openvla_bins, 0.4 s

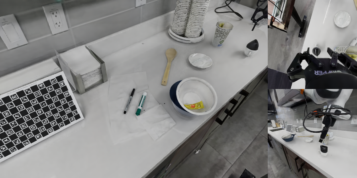R 633 -280 866, -18 84 50, -82 -41 39, 79. Camera 590, 2 -67 -74

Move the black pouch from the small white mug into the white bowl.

130 138 141 127 128 128 230
